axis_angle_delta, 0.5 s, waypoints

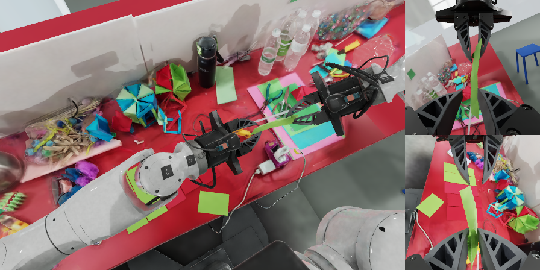R 269 -328 389, 34 64 -69, 92 -6 40, 9. L 286 -231 382, 5 -97 -25, -92 5 -39, 29. Camera 114 7 892, 39 -21 -90, -48 -88 0

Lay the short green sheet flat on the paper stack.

right position: 0.0 0.0 0.0; rotation: 0.01 0.85 -0.53 0.1; gripper: 0.0
left position: -0.1 1.8 1.4; rotation: -0.16 0.33 -0.93 0.1; gripper: 3.0
